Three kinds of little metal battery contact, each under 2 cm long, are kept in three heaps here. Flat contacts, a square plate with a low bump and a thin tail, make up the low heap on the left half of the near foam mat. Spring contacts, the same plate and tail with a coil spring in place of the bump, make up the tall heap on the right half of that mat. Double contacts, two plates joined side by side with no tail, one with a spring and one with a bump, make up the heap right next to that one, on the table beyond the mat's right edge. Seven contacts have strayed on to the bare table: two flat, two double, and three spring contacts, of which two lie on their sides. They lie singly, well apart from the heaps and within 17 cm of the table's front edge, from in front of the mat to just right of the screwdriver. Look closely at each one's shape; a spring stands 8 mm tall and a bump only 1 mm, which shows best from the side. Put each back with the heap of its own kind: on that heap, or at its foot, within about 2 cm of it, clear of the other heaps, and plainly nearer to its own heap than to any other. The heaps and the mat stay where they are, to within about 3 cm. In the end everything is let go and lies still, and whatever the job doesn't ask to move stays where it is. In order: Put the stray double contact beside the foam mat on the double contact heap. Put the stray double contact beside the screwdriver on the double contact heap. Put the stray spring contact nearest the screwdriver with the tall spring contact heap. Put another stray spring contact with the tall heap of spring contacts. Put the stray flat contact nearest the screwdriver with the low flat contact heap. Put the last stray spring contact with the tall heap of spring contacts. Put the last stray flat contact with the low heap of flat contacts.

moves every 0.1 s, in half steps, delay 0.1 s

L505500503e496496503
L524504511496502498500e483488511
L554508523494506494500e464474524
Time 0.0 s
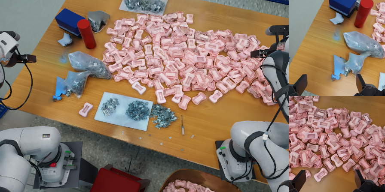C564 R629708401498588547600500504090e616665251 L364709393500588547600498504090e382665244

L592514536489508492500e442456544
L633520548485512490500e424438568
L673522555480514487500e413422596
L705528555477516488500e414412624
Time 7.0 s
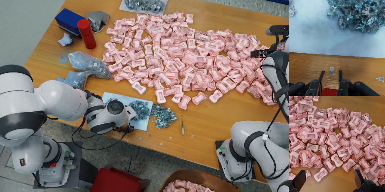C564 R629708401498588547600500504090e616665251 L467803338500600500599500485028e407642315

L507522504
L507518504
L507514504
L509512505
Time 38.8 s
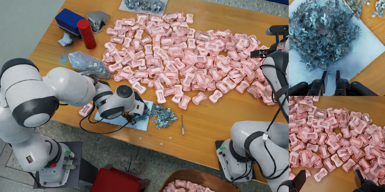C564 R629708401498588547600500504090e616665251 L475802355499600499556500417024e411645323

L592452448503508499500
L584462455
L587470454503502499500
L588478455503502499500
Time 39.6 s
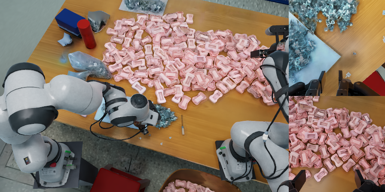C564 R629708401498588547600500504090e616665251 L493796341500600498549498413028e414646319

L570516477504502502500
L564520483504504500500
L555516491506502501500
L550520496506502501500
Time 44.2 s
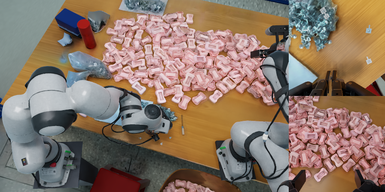C564 R629708401498588547600500504090e616665251 L506802336501600501554501416008e425652320

L426444553496466503493
L428458549496470503493
L425472550496470503493
L425480550495468502493
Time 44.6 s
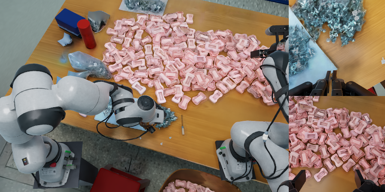C564 R629708401498588547600500504090e616665251 L498796344500600502566501425008e417648319

L445486534495474502493
L450492534496472500493
L458498532496472500493
L469498524496476498493
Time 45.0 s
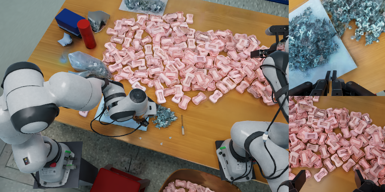C564 R629708401498588547600500504090e616665251 L489795351499600502575502434008e413646320

L472506521496476498493
L479510518497474496493
L483512514497474496493
L490508510497480496493
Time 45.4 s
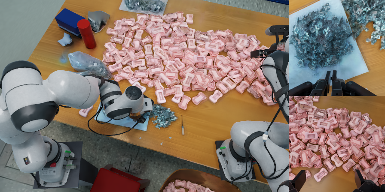C564 R629708401498588547600500504090e616665251 L484797354498600502582502443008e412645321

L494512506496484498493
L500514504495486497493
L503518504495486497493
L503520506496488498493
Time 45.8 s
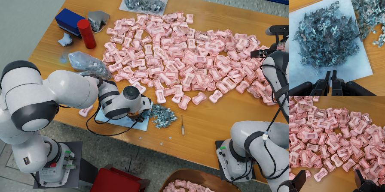C564 R629708401498588547600500504090e616665251 L482798355499600501586502449008e412645321

L504524505496492498493
L506526506496494498493
L507522504496496498493
L506516506496496498493
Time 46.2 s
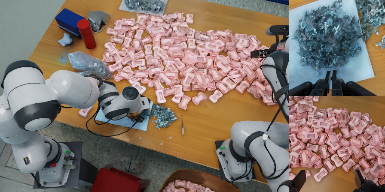C564 R629708401498588547600500504090e616665251 L482800355499600501587501451008e414646322

L506510506
L506508506
L507506504
L507506504
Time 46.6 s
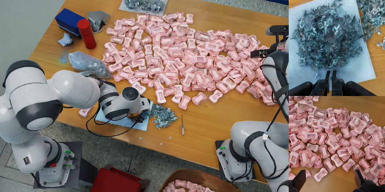C564 R629708401498588547600500504090e616665251 L482801355500600501587501451008e414647322

L507506504
L506504506
L506504506
L507502504
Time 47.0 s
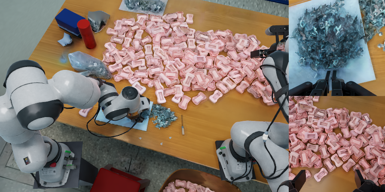C564 R629708401498588547600500504090e616665251 L482802355500600500588500453008e415647322

L505500503
L504500500
hold
hold
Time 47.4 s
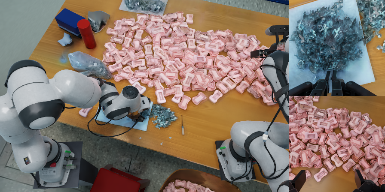C564 R629708401498588547600500504090e616665251 L483802356500600500588500452008e415647323

hold
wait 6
L499498497499498502514
L499498497499498502512
L499496497499498502512
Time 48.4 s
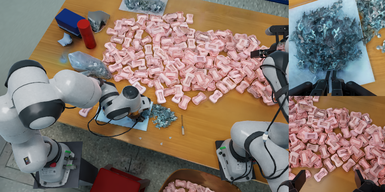C564 R629708401498588547600500504090e616665251 L483802356500600500588500452012e416647323

L498494499
L501486498500502500500
L501480498
L514470492500512500500
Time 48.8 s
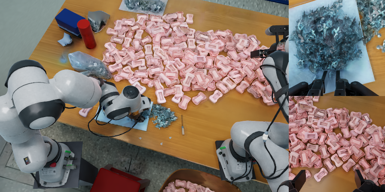C564 R629708401498588547600500504090e616665251 L483802356500600499588500452019e416647323

L523462487502522501500
L546456478502530501509
L562456470502532501509
L575462463502532501508
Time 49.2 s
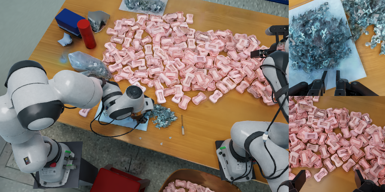C564 R629708401498588547600500504090e616665251 L487799353500600499583499444024e416647322

L580468462504530502500
L575478468504526502500
L577490471504526502500
L581500473505528503500
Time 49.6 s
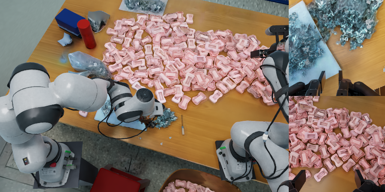C564 R629708401498588547600500504090e616665251 L499794346501600498575498434028e417648320

L578506479505526503500
L581510476505526503500
L584510475505526503500
L579510480505524503500
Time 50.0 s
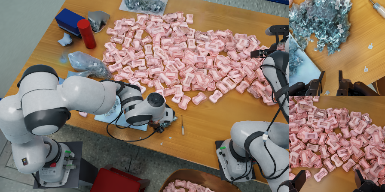C564 R629708401498588547600500504090e616665251 L511793340501600497566498425028e423651320

L582514479505526503500
L585518478506530501500
L568518487506524501500
L563524489506526501500
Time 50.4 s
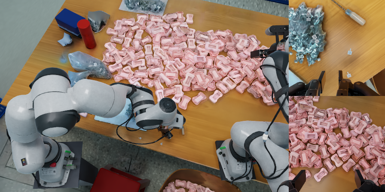C564 R629708401498588547600500504090e616665251 L522794334501600497557497418028e429655320

L555528491505526503500
L544524499507524504500
L538528502508520502500
L529530505508516502500
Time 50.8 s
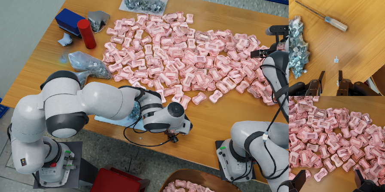C564 R629708401498588547600500504090e616665251 L530797331500600497548497412028e435660321

L524530506506514501500
L517528507506512501500
L513526509506508501500
L512524511507506499500
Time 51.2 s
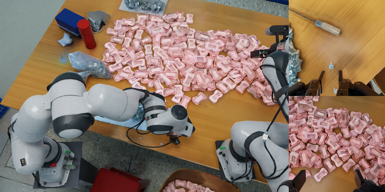C564 R629708401498588547600500504090e616665251 L532801330499600497543497410028e438663321

L509516512507504499500
L509516512507504499500
L508516514508504498500
L508516514508504498500
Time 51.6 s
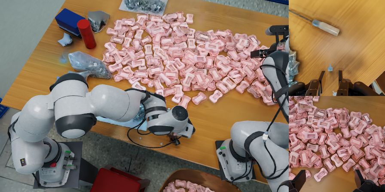C564 R629708401498588547600500504090e616665251 L532803329499600496543497410028e440665322

L508516514508504498500
L510514515508504498500
L510510515508504498500
L510506515508504498500
